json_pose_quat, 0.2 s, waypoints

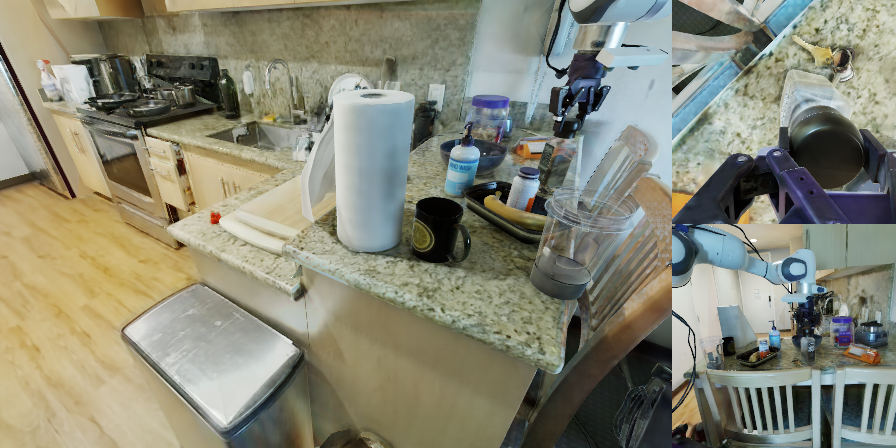R 570 -357 157, 0 0 -100, 43 90 0, 53. Camera 266 594 381, 69 -51 -52, -60 -80 -2
{"arm": {"position": [0.570, -0.357, 0.157], "rotation": [0.000, -0.222, -0.975, -0.002], "gripper": 0.053}}

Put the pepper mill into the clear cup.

{"arm": {"position": [0.566, -0.349, 0.197], "rotation": [0.004, -0.234, -0.972, -0.003], "gripper": 0.012}}
